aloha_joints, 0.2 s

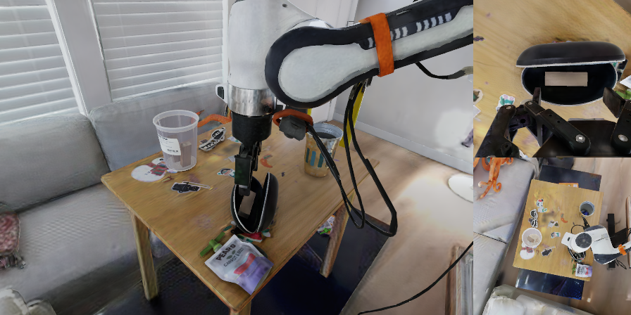R joints 11 10 7 -103 -2 112 -1, 580 183 77, 1 -1 -100, -36 93 -1, 86. Camera 335 586 436, 48 -70 -53, -82 -57 1
[0.200, 0.169, 0.115, -1.796, -0.031, 1.962, -0.023, 0.97]

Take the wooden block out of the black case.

[0.198, 0.177, 0.115, -1.792, -0.030, 1.964, -0.025, 0.97]
